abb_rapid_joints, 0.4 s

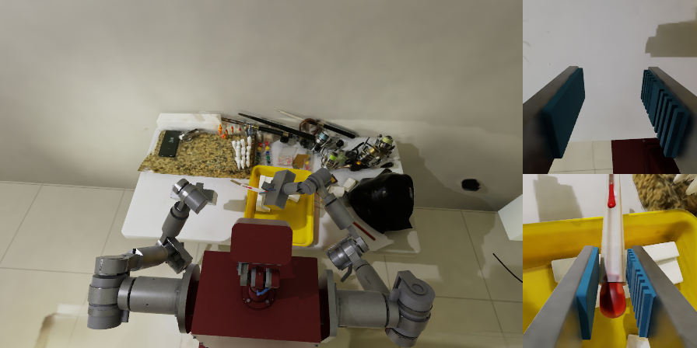R joints 151 -103 51 57 -144 73 -33, 498 4 111, 39 49 -78, 92 -30 27, 18. L joints -117 -103 131 -122 7 133 -34, 416 239 149, 37 -3 -93, -7 -100 0, 38. Camera -165 0 1211, 56 1 -83, 6 -100 2
T_ROB_R: MoveAbsJ [150.7,-102.8,50.6,57.4,-144.2,73.3,-33.2], vmax, fine, tool0;
T_ROB_R: g_MoveTo 18.2;
T_ROB_L: MoveAbsJ [-116.7,-102.6,131.0,-121.7,6.7,132.5,-34.0], vmax, fine, tool0;
T_ROB_L: g_MoveTo 37.9;

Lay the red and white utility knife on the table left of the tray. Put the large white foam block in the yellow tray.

T_ROB_R: MoveAbsJ [150.4,-114.3,48.2,39.1,-137.3,57.8,-28.7], vmax, fine, tool0;
T_ROB_R: g_MoveTo 0.0;
T_ROB_L: MoveAbsJ [-122.1,-90.3,107.6,-123.3,-10.5,142.2,-23.8], vmax, fine, tool0;
T_ROB_L: g_MoveTo 38.5;
